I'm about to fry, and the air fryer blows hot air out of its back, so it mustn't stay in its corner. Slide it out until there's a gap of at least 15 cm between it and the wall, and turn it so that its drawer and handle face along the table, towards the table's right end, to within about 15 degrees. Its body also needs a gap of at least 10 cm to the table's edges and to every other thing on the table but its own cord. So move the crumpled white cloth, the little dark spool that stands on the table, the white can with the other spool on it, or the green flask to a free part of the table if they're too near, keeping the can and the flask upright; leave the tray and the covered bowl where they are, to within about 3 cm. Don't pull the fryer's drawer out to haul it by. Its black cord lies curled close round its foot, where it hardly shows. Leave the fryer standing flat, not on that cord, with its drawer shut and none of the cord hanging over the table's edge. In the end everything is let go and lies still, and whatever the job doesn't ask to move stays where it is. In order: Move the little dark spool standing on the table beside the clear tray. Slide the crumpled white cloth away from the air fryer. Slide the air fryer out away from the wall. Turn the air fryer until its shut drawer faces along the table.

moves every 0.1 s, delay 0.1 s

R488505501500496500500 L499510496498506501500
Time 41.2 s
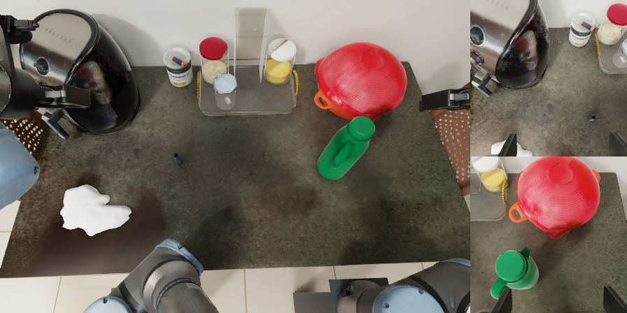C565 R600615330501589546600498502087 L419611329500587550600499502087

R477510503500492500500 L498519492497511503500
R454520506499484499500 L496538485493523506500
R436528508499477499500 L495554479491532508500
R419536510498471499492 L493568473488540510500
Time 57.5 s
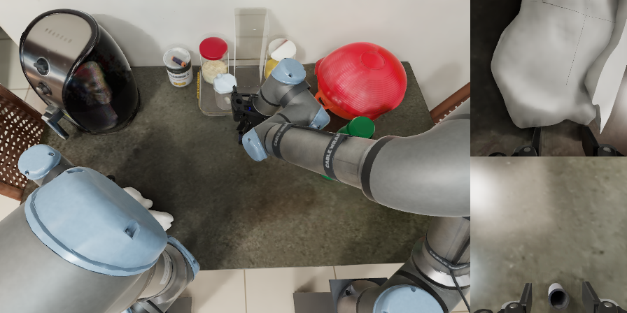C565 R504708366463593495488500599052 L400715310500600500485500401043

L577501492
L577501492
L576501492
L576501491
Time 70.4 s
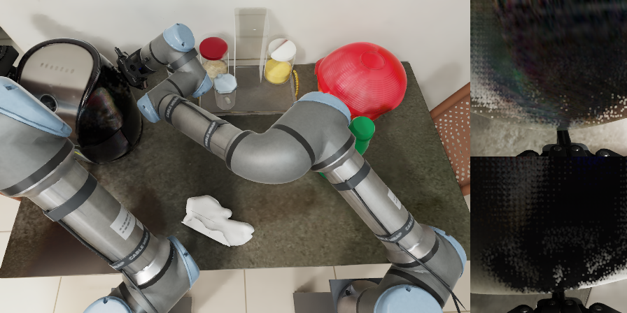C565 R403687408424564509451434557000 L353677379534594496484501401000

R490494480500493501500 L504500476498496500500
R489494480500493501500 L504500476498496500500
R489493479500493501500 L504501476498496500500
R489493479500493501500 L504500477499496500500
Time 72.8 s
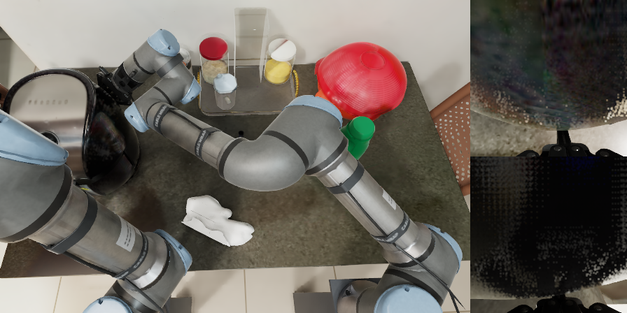C565 R393686386423562486438432540000 L354677345534594504509501400000

R490497480500494501500 L505501481503494500500
R491497481500494501500 L505501483502494500500
R492497485500496501500 L504501488502496500500
R496491492499497500500 L500494490501497499500
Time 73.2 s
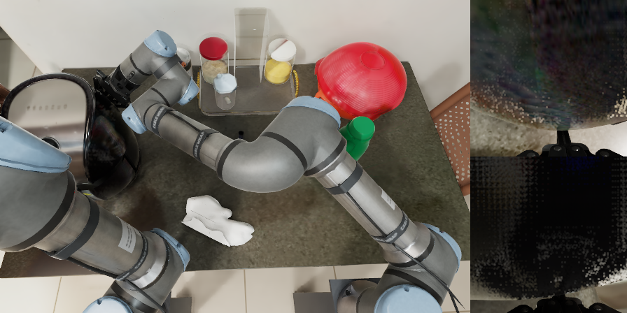C565 R391685383423562483437432538000 L355677341534594507514503401000

R499484499 L495487491
R502477505 L491479490
R504469510 L487473490
R504473511 L489477492
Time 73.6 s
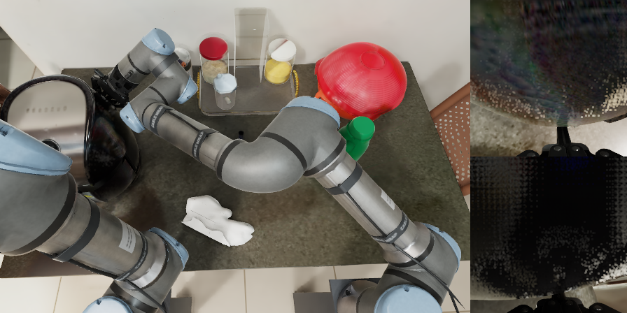C565 R390684381424562481436433537000 L354675338534593509516503401000

R504478509 L493483495
R502484506 L497490498
R500488502 L499495500
R500491501 L500497501
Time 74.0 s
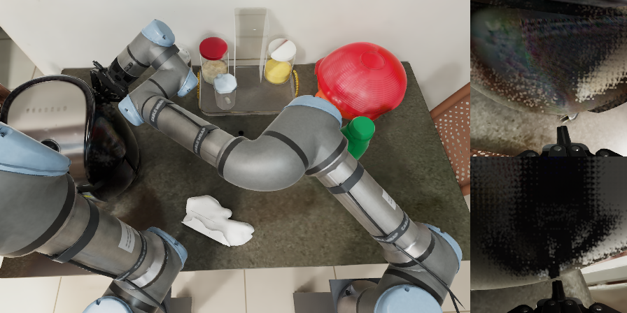C565 R391680383424562480436433537000 L352671336535593509517503401000

R500492501
R500492501
R500493501
R500493501
R500495500
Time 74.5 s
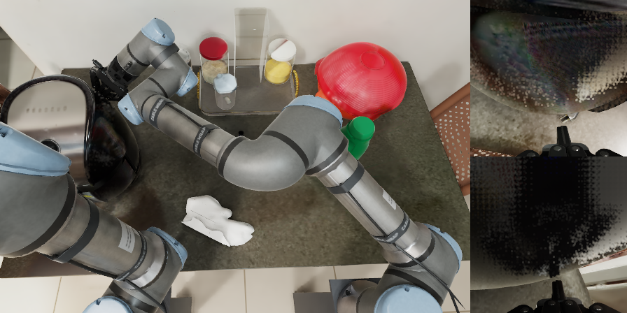C565 R391679383424562480436433537000 L352670336534593509517503401000

R500497500
hold
hold
hold
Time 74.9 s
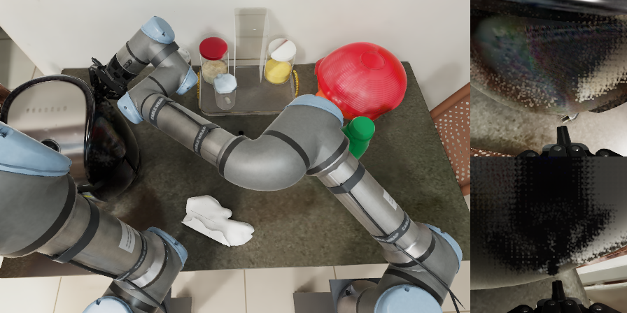C565 R391677383424562481436432536000 L352670337534593509517503401000

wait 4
R508494505 L502503488499496499500
R516487511 L503506477498492498500
R532474520 L505508464497487497500
R545462527 L507510455497484496500
R562456525498503500514 L509509455496479495500
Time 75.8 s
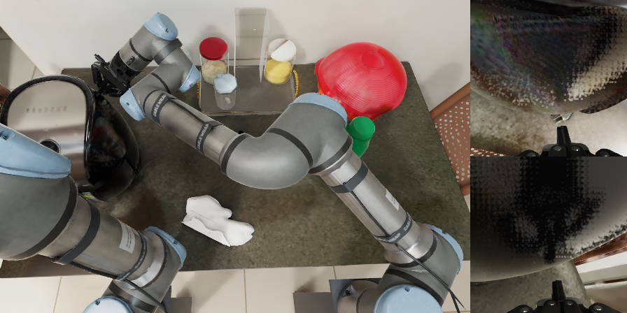C565 R395675386424562481436432537000 L353671332535593510522502402000

R575453520496507499507 L510509457495476494500
R586455509493512498518 L514509455494469491500
R594458499490516496518 L517509452493463489500
R599460491488519496520 L522509452492460489500
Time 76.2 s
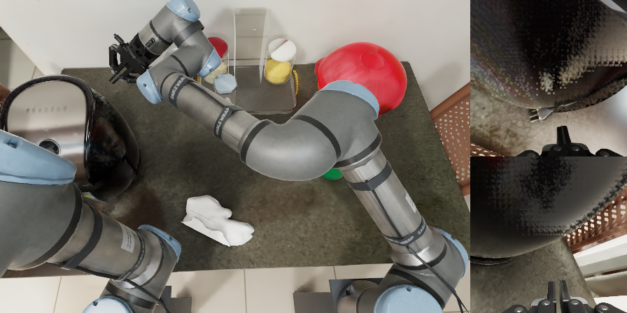C565 R411664391423562482437434542009 L355673321537592513541496409000

R602463486487520495518 L527509454492459488500
R604464483487521495525 L536511457492458488500
R605465481487521495520 L544513459492458488500
R605465481487522495525 L551514463492459488500
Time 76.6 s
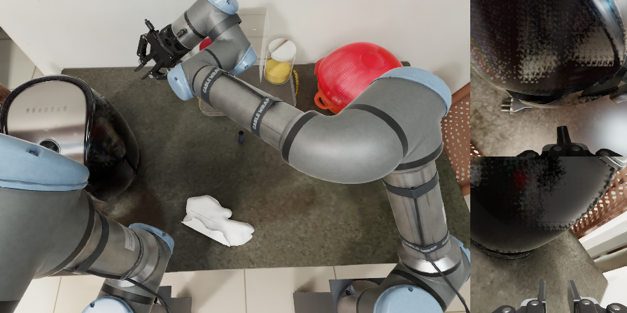C565 R435655388423563488443442558026 L361675310540589520568486428000

R605465480486522495521 L556516467492460489500
R605465480486522495526 L551514476493465490500
R605466480486522495521 L544513484494470491500
R605466480486522495525 L535511496495478494500
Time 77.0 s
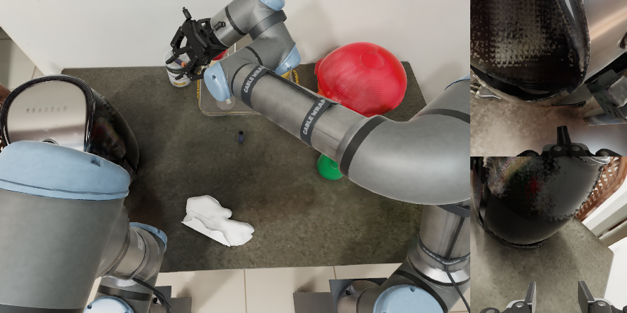C565 R460647383424565495453451574047 L373679302541587528585475454000

R605466481486522495521 L528510505497486496500
R601468481487521495523 L521508514498492498500
R597469482487520495519 L517507521499496499500
R586473484489518495519 L513506523
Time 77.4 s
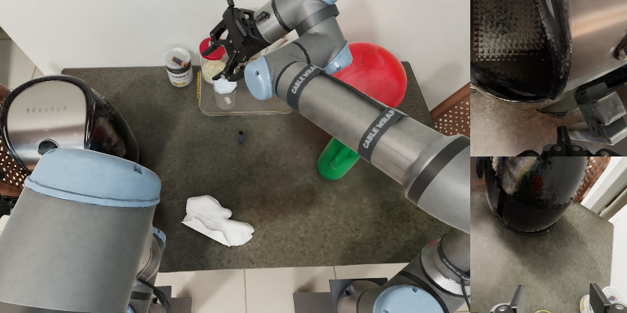C565 R485639378427568501466462586068 L380681302540586531590470468000

R576476485490515496515 L510505524
R560481488492512497512 L507504518
R547485491494509498508 L505503513
R531490494496506498505 L503502507
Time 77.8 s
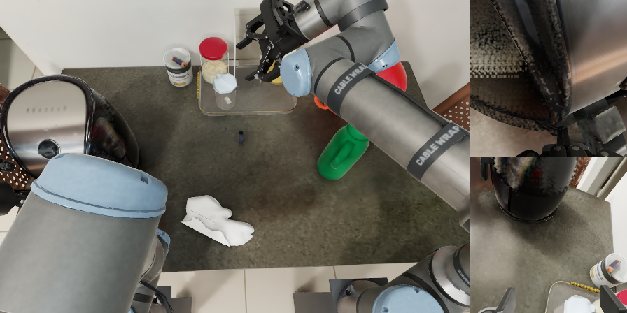C565 R504633374429571504477471593083 L383682307539587531590470469000

R518493496498504499500 L502502504
R510496498 L501501502
R505498499
R502499500
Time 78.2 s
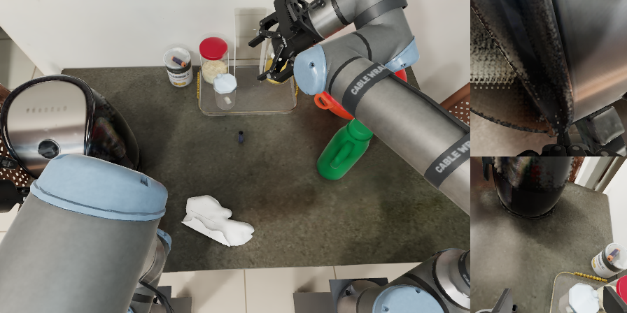C565 R509631373430571505480473594087 L384682308540587531590470469000

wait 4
L504500501500501500500
L507501503500502500500
L513502503500499500500
L518502502500496500500
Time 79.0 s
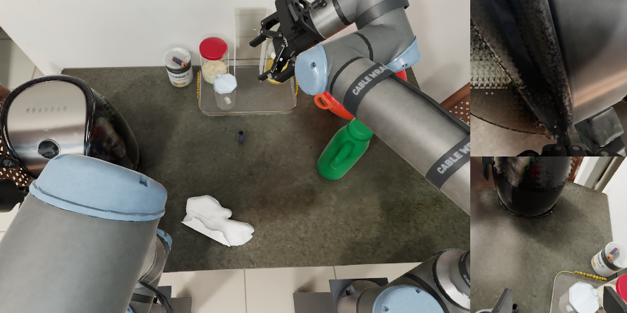C565 R510631373430572506481474594087 L384683309540586531590469469000

L515502501500495500500
L517502500500493500500
L518503500500492500500
L520502499500491500500
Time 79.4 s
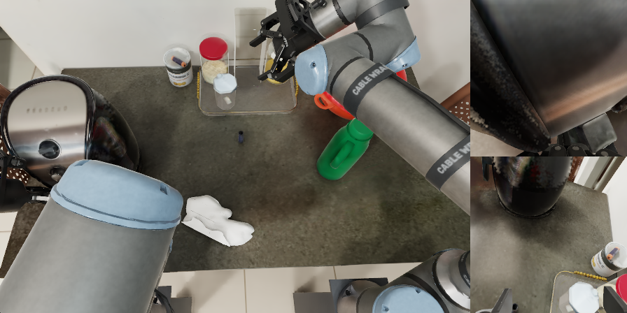C565 R510631373430572506481474594087 L388683309539586532591470472000

L522502500500490500500
L523502501500489500500
L524502501500488500500
L520501501500490500500
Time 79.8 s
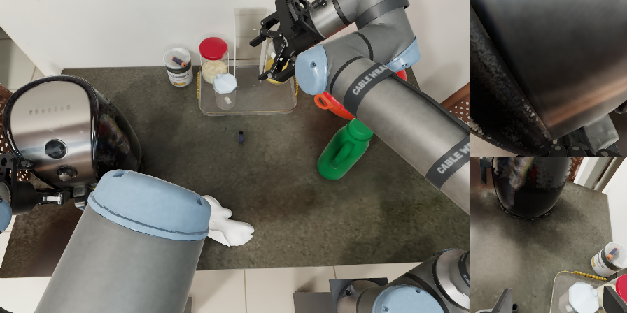C565 R510630373430572506481473594087 L393684309536586535593470480000

L520502502500490500500
L521502503500490500500
L522502503500489500500
L523502504500489500500
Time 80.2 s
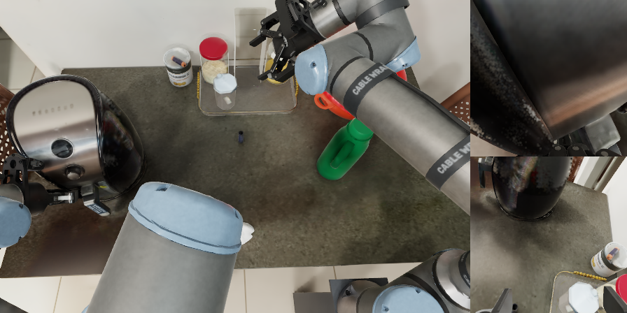C565 R510630373430572506481473594087 L398684309533587538595470488000

L524501504501488500500
L524502505501488500500
L524502506501488500500
L524502506500488499500
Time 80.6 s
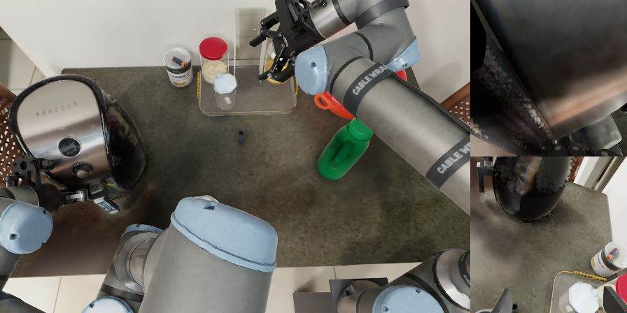C565 R510631373430572506481473594087 L403685310529586541595470497000

L523501507500488499500
L524501508500488499500
L524501508500488500500
L523501509500488500500
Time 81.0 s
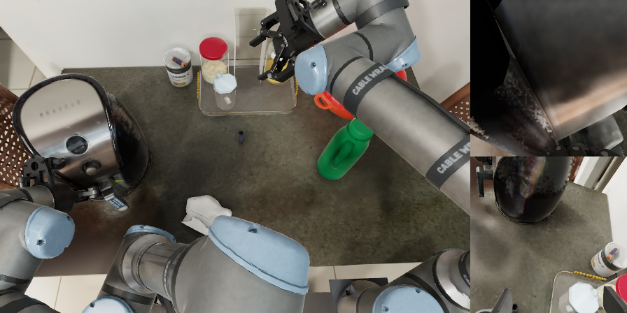C565 R510631373430572506481473594087 L409685312525586544595469507000

L523501509500488500500
L523502510500488500500
L523501511501488500500
L522501511501488500500
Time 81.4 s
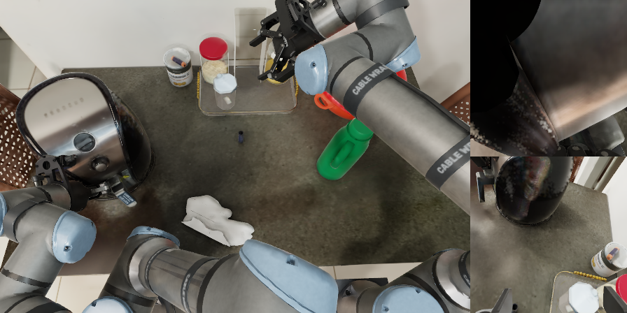C565 R510631373430572506481473594087 L414685314520586546594470516000

L521501511501488500500
L521501512500488500500
L521502513500488500500
L521501513500488500500
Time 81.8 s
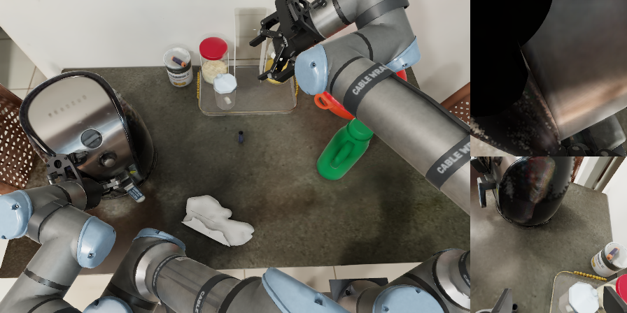C565 R510631373430572506481473594087 L419686316515586548592469526000

L521501513500488500500
L520500514500488500500
L520500514500488500500
L519500514500488500500
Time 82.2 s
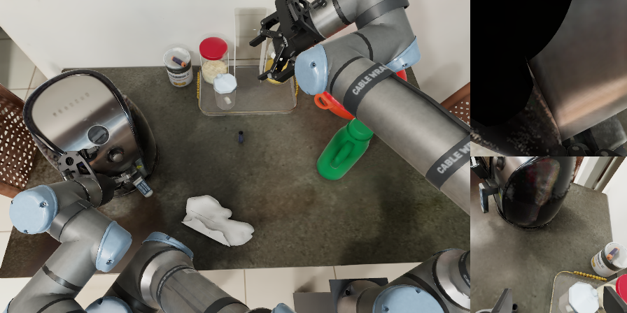C565 R510631373430572506481473594087 L424686319510586549589470535000

L519500515501488500500
L518500516501488500500
L518500517501488500500
L518501517500488500500
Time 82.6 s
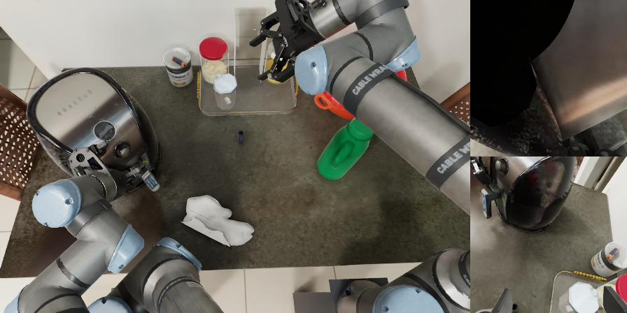C565 R510631373430572506481473594087 L429686323505586550585470543000

L517501517500488500500
L517500518500488500500
L516500519500488500500
L515500519501488500500
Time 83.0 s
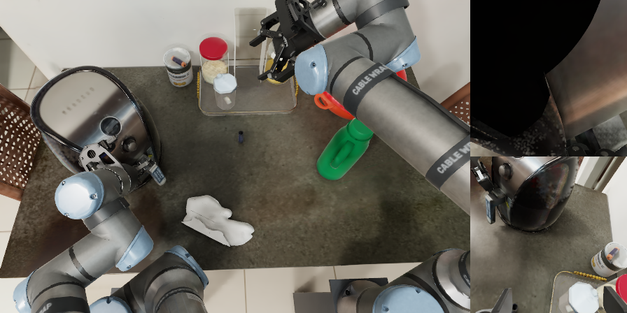C565 R510631373430572506481473594087 L433687327500586550580470552000

L515500520501488500500
L514501521501488500500
L514500521501488500500
L513500521501488501500
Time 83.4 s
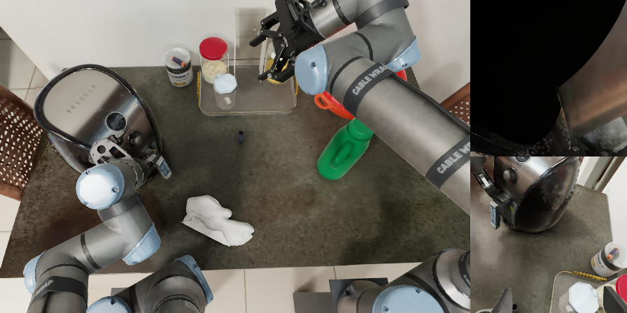C565 R510631373430572506481473594087 L437687331496586550574469559000

L512500522501488501500
L512500522501488501500
L512499523501487500500
L511499523501488500500
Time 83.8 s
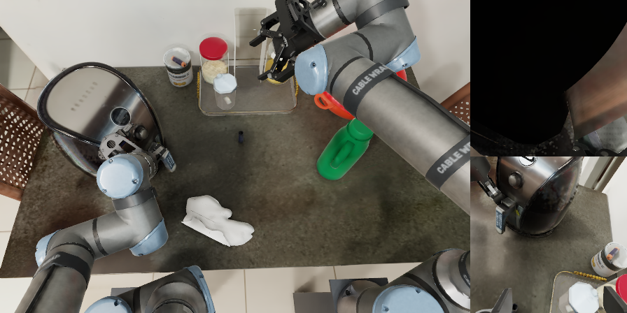C565 R510631373430572506481473594087 L440688335491586550569470566000

L511499523500488500500
L510499524500488500500
L509499524500488500500
L508500523501488500500
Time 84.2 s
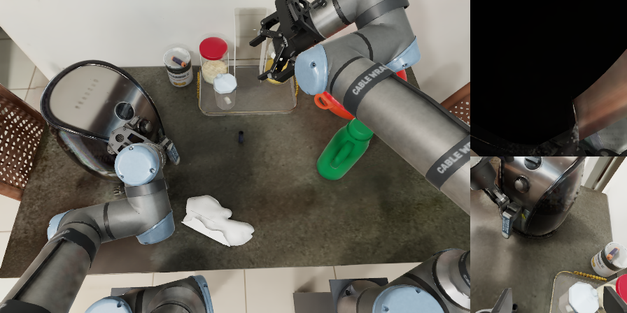C565 R510631373430572506481473594087 L443688341486587548561470573000

L508500523501488501500
L507500524501488501500
L507500524501488501500
L506499525501488500500
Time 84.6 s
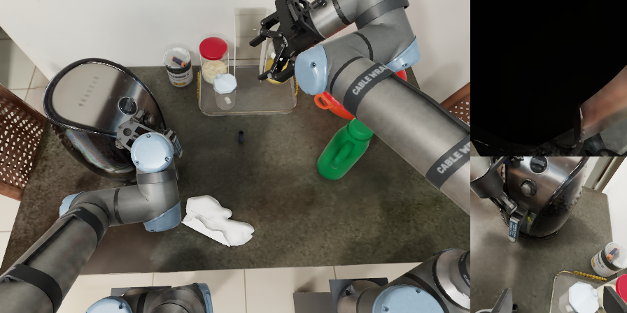C565 R510631373430572506481473594087 L445689346481586546554470579000

L506499525501488500500
L504499520500490500500
L504500517500491500500
L503500515500493500500
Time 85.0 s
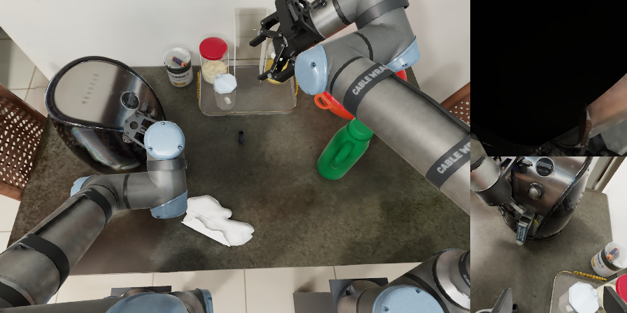C565 R510631373430572506481473594087 L446689351476586545546469583000

L507492507500495500500
L512483499501497500500
L519471490
L524461483
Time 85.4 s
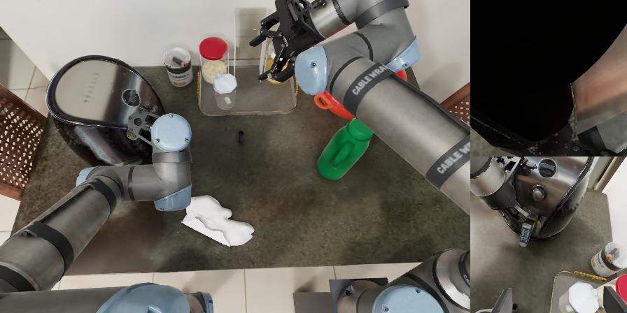C565 R510631373430572506481473594087 L448688353475586543542469586000

L526451477500499501529
L527443474500499501529
L526436472500499501540
L525431471500500500540
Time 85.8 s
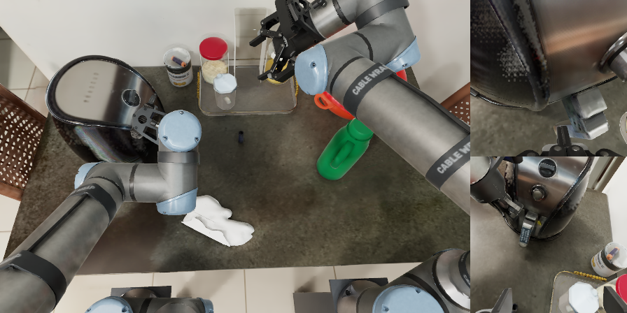C565 R510631373430572506481473594087 L454677348474586543541469586004

L522434473500500500540
L520437474500500500540
L516448479500500500540
L512458483501500500540
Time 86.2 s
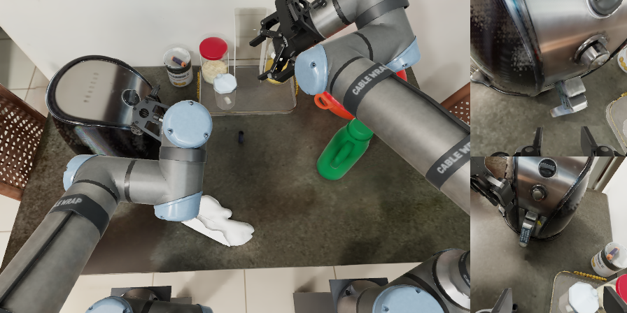C565 R510631373430572506481473594087 L460662342474586543541470586042

L508471489501500500540
L504482493501500500533
L502489497500500501519
L501494498500500501510
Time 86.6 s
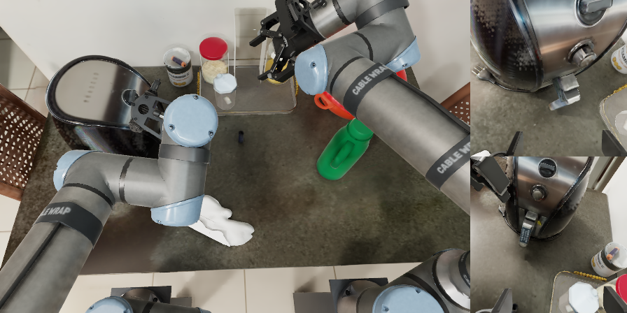C565 R510631373430572506481473594087 L462654338474586544541469586079

L500500500500500500506
L500500500
hold
hold
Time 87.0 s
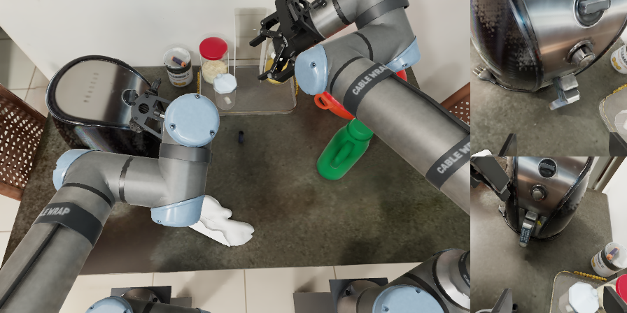C565 R510631373430572506481473594087 L463654338474586543541469586088

hold
hold
hold
hold
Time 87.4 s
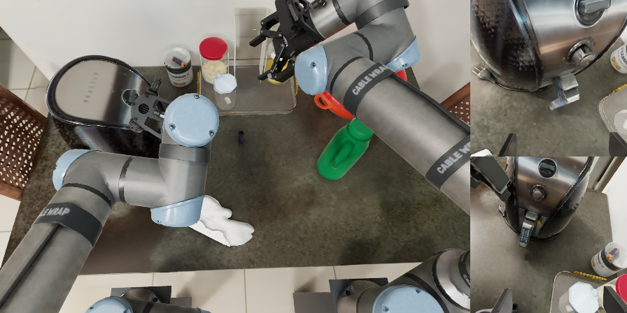C565 R510631373430572506481473594087 L463654338474586544541469586088

hold
hold
hold
hold
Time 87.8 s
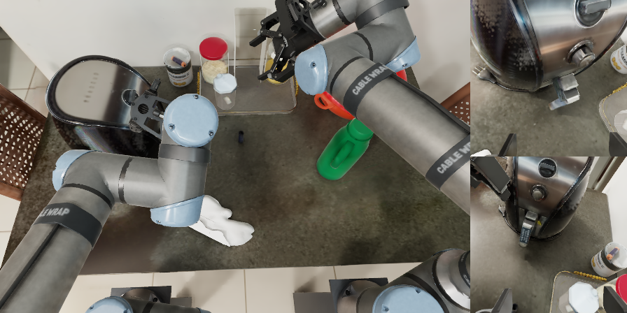C565 R510631373430572506481473594087 L462654338474586544541469586088

hold
hold
hold
hold
